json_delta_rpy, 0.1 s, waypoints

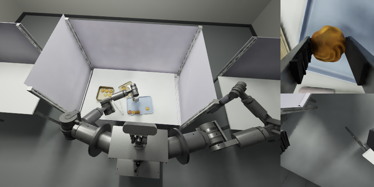R 291 -608 371, 1 0 -100, 64 -77 1, 96. L 475 97 73, 0 -1 -100, -87 -50 0, 38. Camera -146 -4 1428, 46 2 -89, 7 -100 1

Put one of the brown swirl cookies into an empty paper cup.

{"left": {"position": {"x": 25.4, "y": 27.0, "z": 1.1}, "rotation": {"roll": 0.1, "pitch": 0.1, "yaw": 0.3}, "grip": 0.38}}
